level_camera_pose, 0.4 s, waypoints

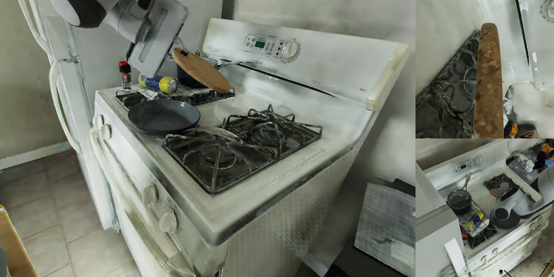R -60 116 595, 86 50 -10, 50 -86 -3, 11. Camera 323, 3 53 85, 100 -6 0
R485529399586550490550414497011

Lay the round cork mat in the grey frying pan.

R466532394587550500550413500000
